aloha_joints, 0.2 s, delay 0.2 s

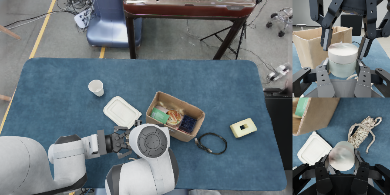R joints 8 -16 27 -158 21 157 56, 364 -12 166, 18 15 -97, -98 -10 -19, 51. L joints 4 12 -10 -157 -107 107 126, 366 -5 128, 23 -95 -20, -97 -23 -1, 48. Camera 252 -42 870, 39 -1 -92, 2 -100 1
[0.076, 0.212, -0.182, -2.745, -1.860, 1.867, 2.192, 0.57, 0.147, -0.274, 0.479, -2.765, 0.362, 2.735, 0.983, 0.61]

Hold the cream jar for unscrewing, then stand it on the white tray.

[0.075, 0.194, -0.184, -2.753, -1.860, 1.867, 2.183, 0.09, 0.147, -0.274, 0.479, -2.765, 0.362, 2.735, 0.983, 0.78]
